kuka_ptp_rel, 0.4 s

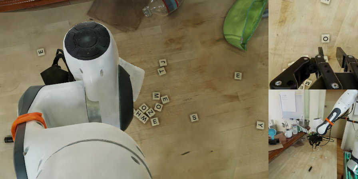R joints 11 -1 -10 -148 -1 149 71, 449 5 71, 2 -1 -100, 94 33 2, 30. Camera 219 -35 893, 28 -4 -96, -13 -99 0

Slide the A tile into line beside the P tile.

PTP_REL {A1 -2.09, A2 3.64, A3 -0.52, A4 1.74, A5 1.11, A6 1.85, A7 -7.95}
GRIP(30.6)
